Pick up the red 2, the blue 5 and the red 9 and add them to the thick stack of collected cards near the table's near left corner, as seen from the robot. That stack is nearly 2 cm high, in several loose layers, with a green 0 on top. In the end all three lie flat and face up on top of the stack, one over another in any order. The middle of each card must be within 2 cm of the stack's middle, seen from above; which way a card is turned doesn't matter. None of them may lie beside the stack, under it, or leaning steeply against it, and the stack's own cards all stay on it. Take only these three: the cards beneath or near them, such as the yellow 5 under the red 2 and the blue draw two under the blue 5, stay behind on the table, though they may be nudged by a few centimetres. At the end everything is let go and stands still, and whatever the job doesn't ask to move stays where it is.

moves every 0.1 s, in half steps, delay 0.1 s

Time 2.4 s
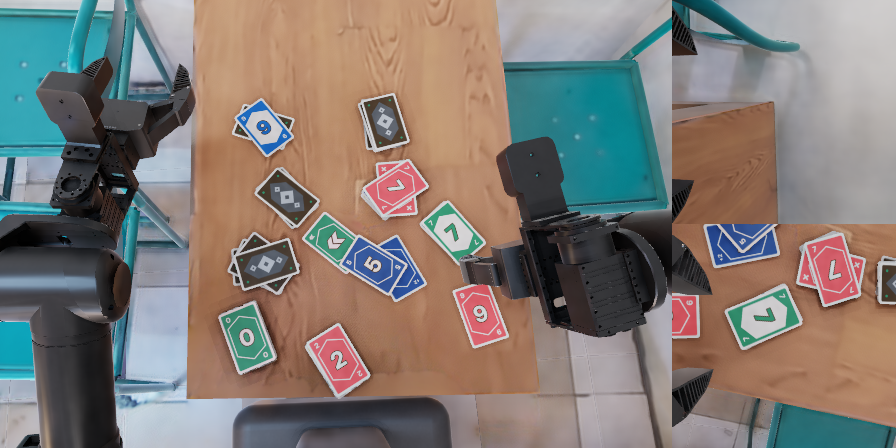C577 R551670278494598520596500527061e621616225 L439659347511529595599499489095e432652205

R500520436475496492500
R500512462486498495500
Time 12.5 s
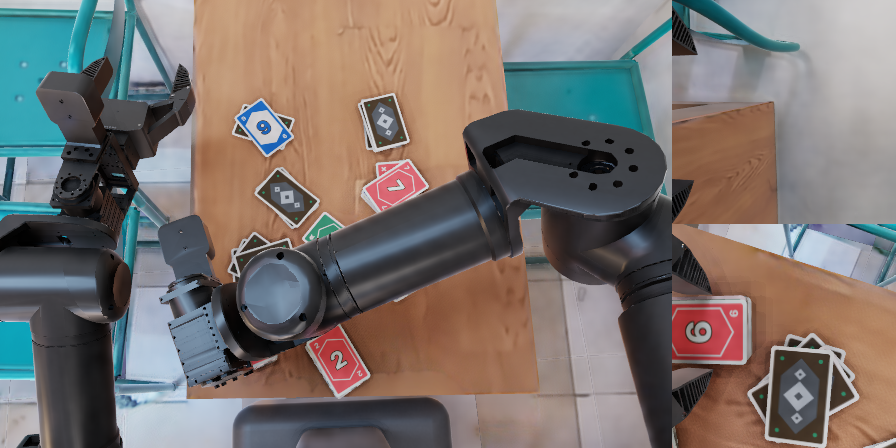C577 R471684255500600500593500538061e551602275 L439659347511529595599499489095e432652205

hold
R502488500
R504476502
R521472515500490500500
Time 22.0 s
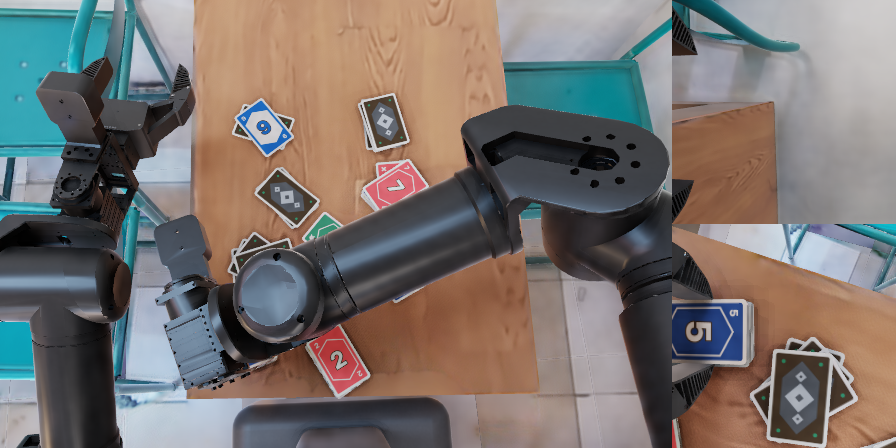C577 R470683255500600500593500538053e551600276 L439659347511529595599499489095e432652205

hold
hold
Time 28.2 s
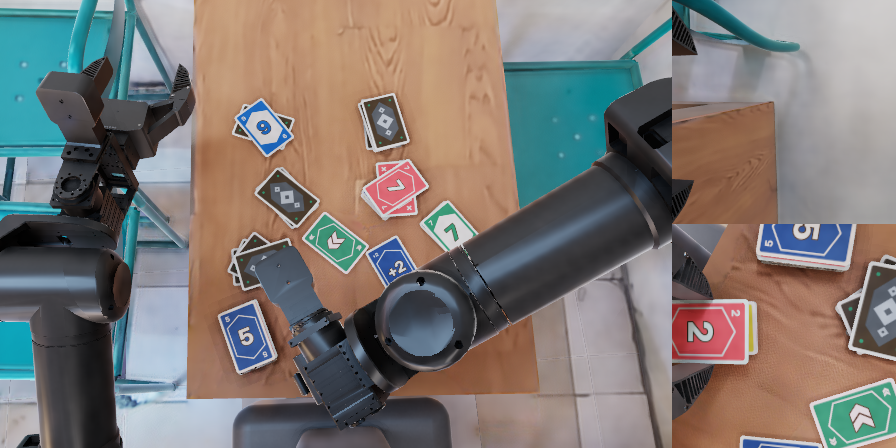C577 R501679247500600500585500552053e576588277 L439659347511529595599499489095e432652205

hold
R500514500
R500526500
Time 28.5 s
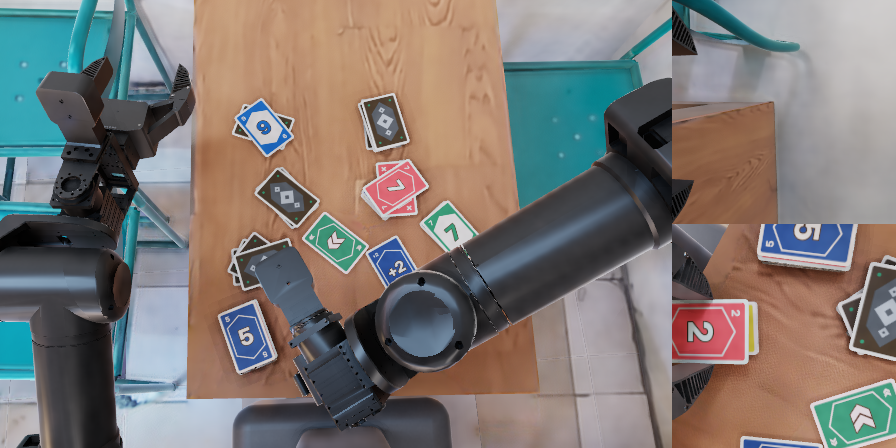C577 R501679247500600500585500552053e576588277 L439659347511529595599499489095e432652205

R500520498
R500516498
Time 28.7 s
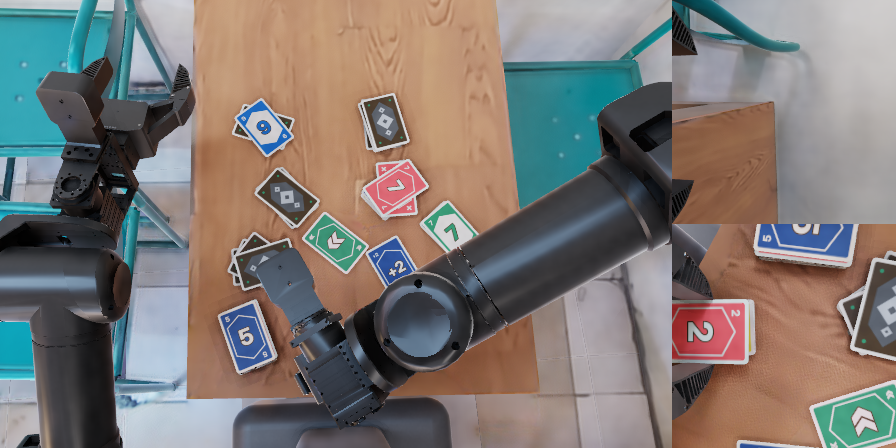C577 R502682247500600500585500552053e575589277 L439659347511529595599499489095e432652205

R498518500
R500520500
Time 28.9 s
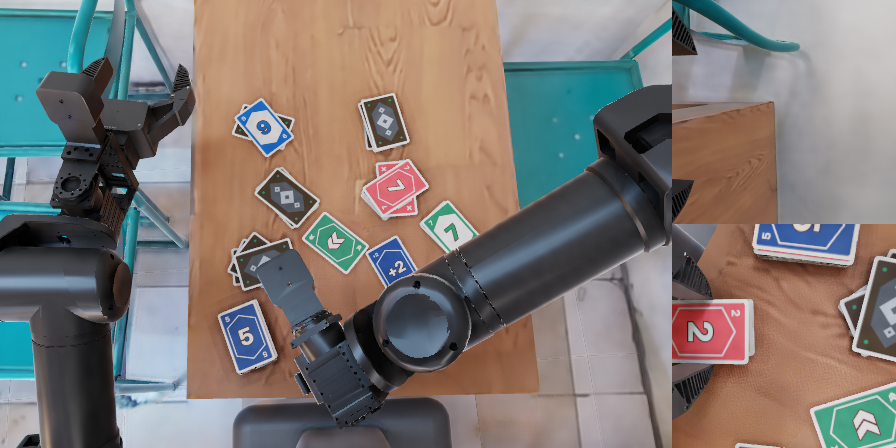C577 R501683247500600500585500552053e575590277 L439659347511529595599499489095e432652205

R500516500
R500514500
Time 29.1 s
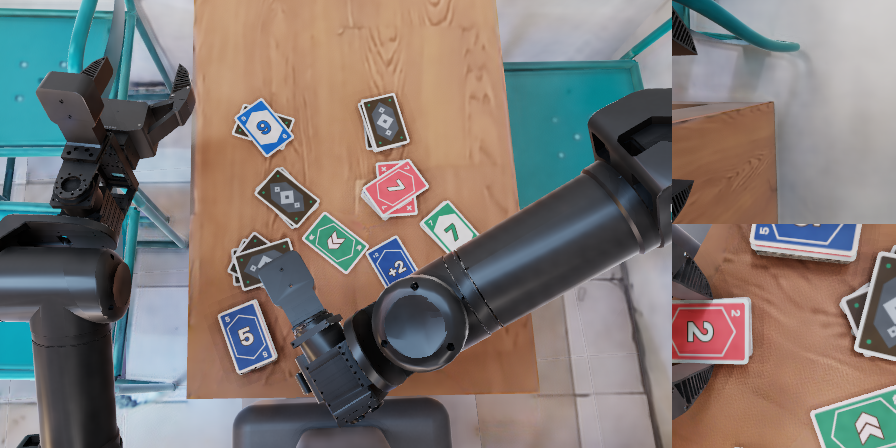C577 R502685247500600500585500552053e575591277 L439659347511529595599499489095e432652205

R498516498
R498512498
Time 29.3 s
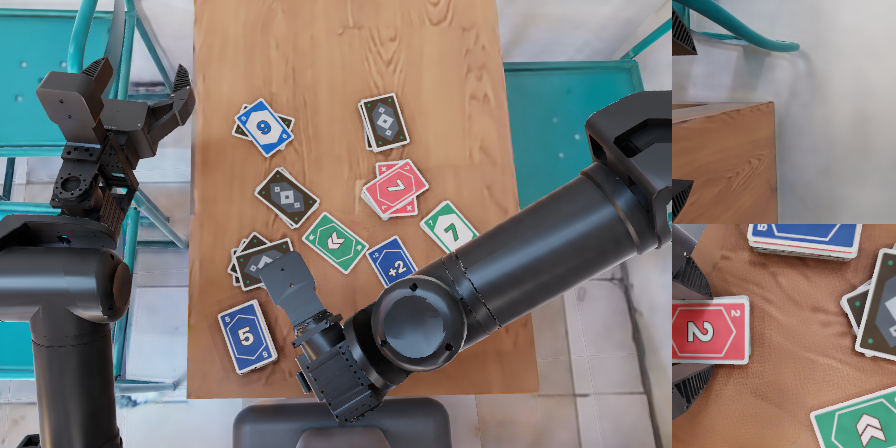C577 R502686247500600500585500552053e575591277 L439659347511529595599499489095e432652205

R500508498
R500504500500500500509
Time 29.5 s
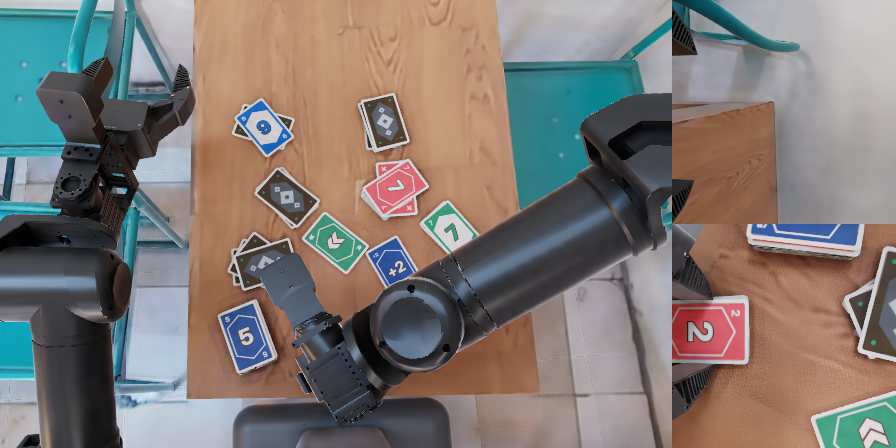C577 R502687247500600500585500552053e574592277 L439659347511529595599499489095e432652205

R500502500500500500509
R498502500500500500507
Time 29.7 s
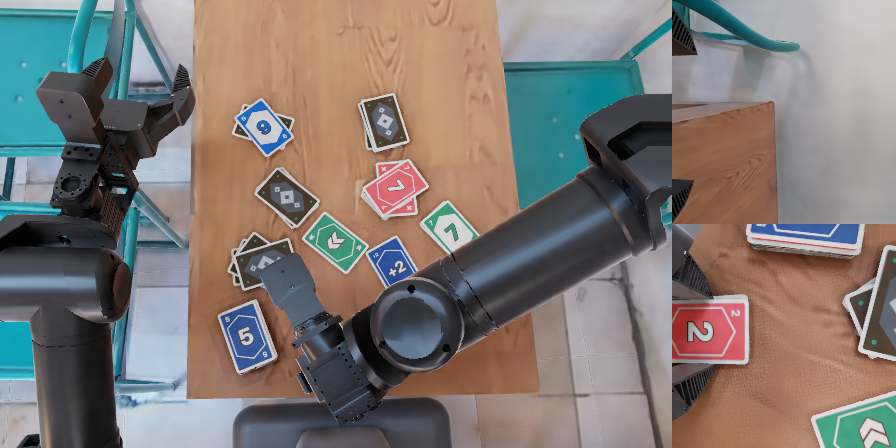C577 R502687247500600500585500552056e574592277 L439659347511529595599499489095e432652205

hold
hold
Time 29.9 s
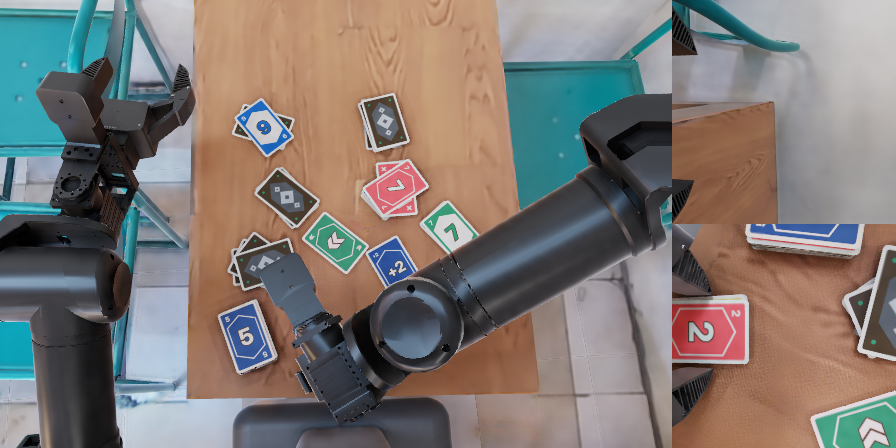C577 R502688247500600500585500552061e574592277 L439659347511529595599499489095e432652205

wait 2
R500502500
R500504500
hold
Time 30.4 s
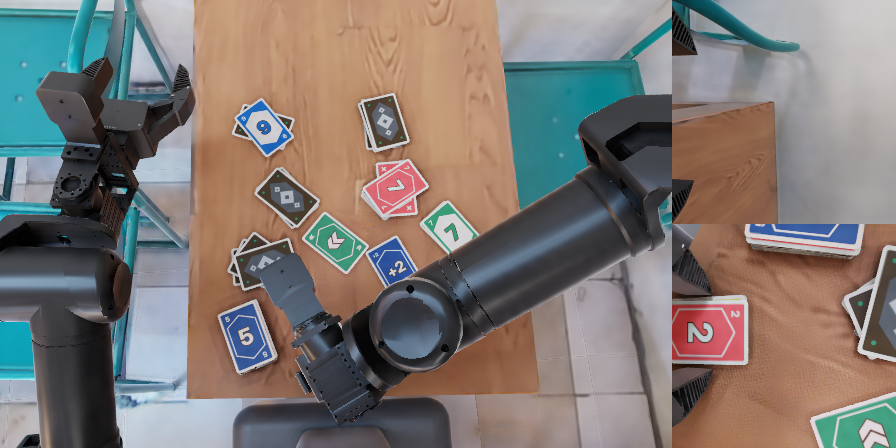C577 R501688247500600500585500552061e574592277 L439659347511529595599499489095e432652205

hold
hold
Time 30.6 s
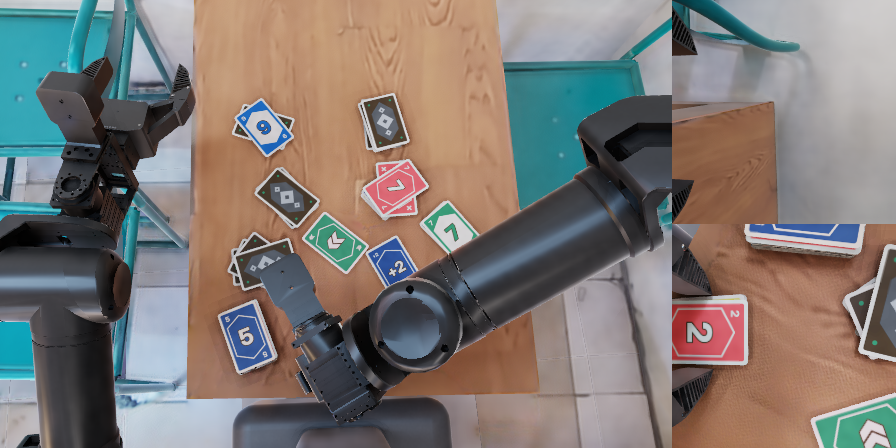C577 R501688247500600500585500552061e574592277 L439659347511529595599499489095e432652205

hold
R500500500500500500488
R500500500500500500488
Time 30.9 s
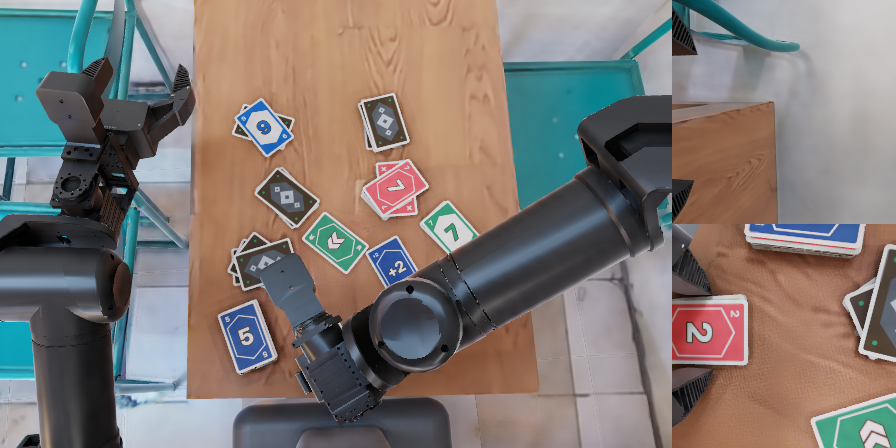C577 R501688247500600500585500552060e574592277 L439659347511529595599499489095e432652205

R500500500500500500491
hold
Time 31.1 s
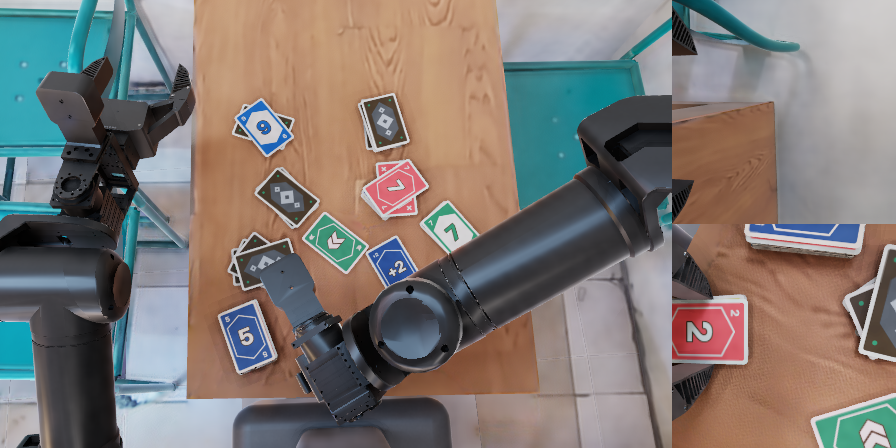C577 R501688247500600500585500552053e574592277 L439659347511529595599499489095e432652205

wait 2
R500490500500500500507
R500480500
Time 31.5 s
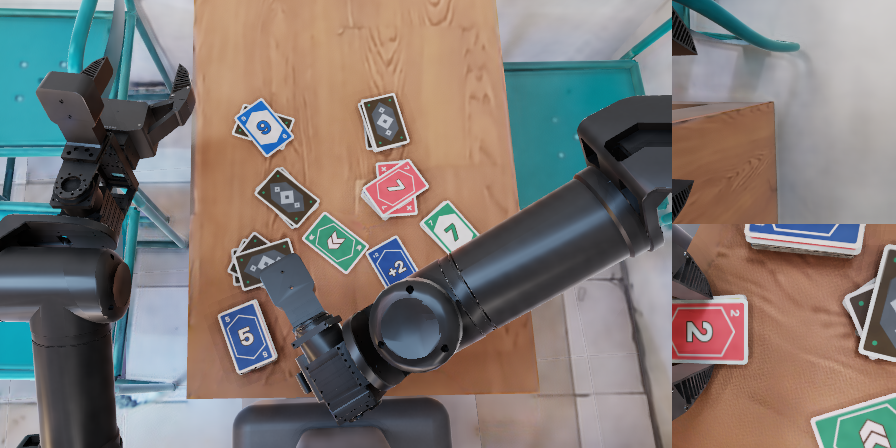C577 R501688247500600500585500552053e574592277 L439659347511529595599499489095e432652205

R500464502
R500456504
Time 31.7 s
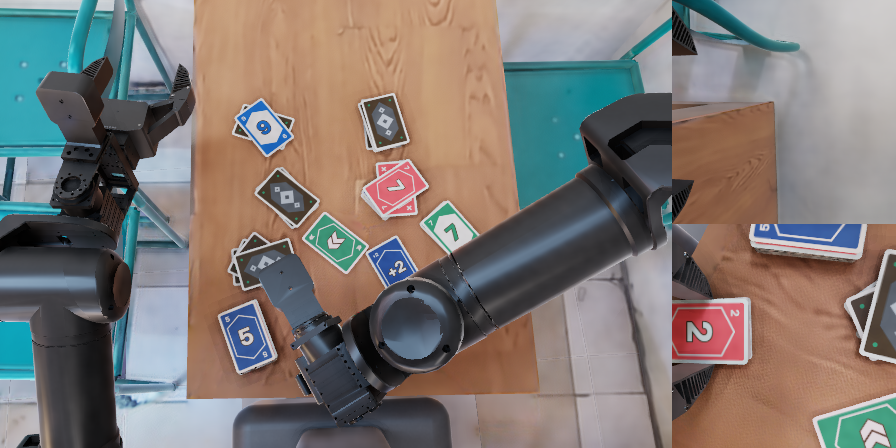C577 R502686247500600499585500552053e574591277 L439659347511529595599499489095e432652205

R498462504
R498474502
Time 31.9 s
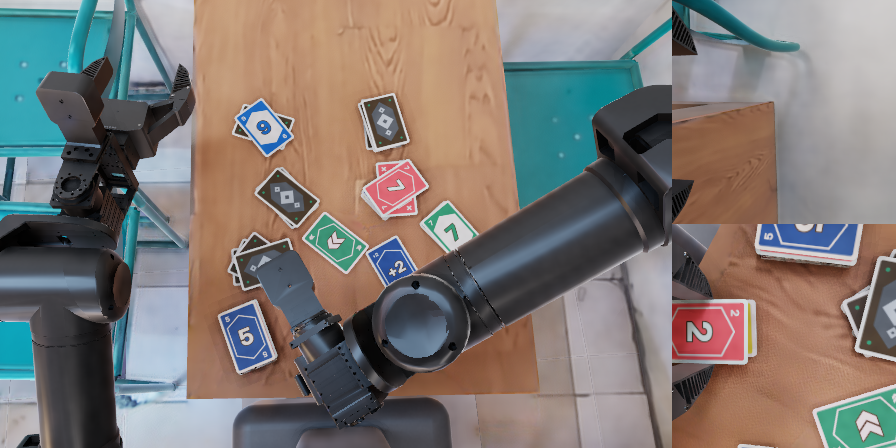C577 R501682247500600499585500552053e575589277 L439659347511529595599499489095e432652205

R500486502
R500494502
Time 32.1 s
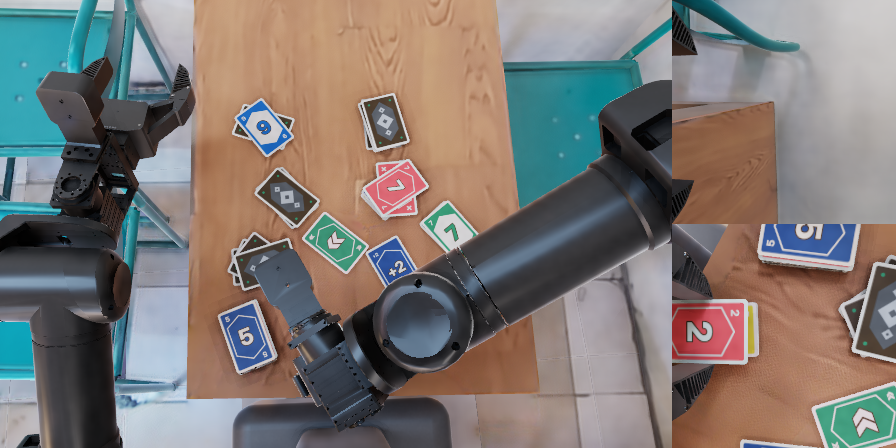C577 R501680247500600500585500552053e575588277 L439659347511529595599499489095e432652205

R502496504
R502496502
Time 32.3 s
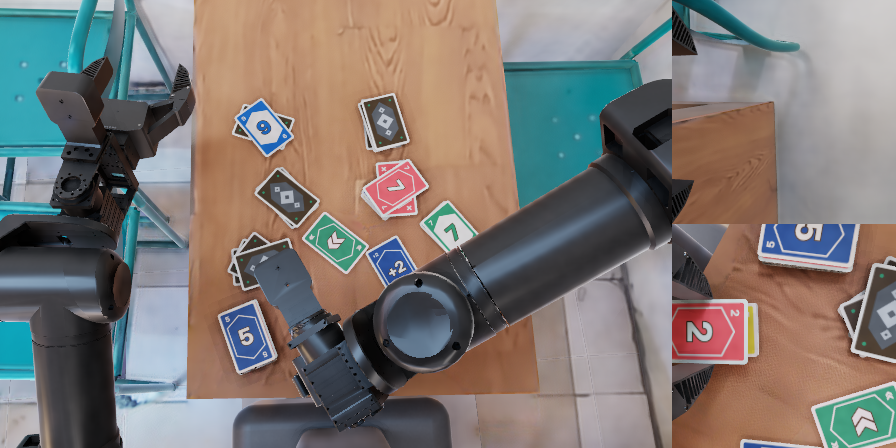C577 R501680247500600500585500552053e575588277 L439659347511529595599499489095e432652205

R502496502
hold
hold
